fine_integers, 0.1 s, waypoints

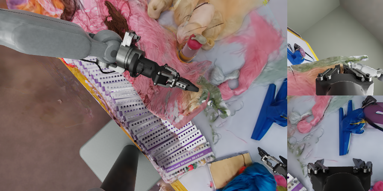R 529 -305 138, 39 18 -90, 43 -90 0, 89. L 413 102 353, 36 -93 11, -59 -14 80, 11. Camera 264 148 760, 8 9 -99, 74 -68 0
52907,-30538,13800,-29001,-6586,-6504,8940,41312,10232,35318,15031,-2023,8192,1136

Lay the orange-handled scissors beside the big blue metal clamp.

52615,-27522,13181,-28566,-7267,-6575,7906,41319,10137,35324,15032,-2034,8193,0
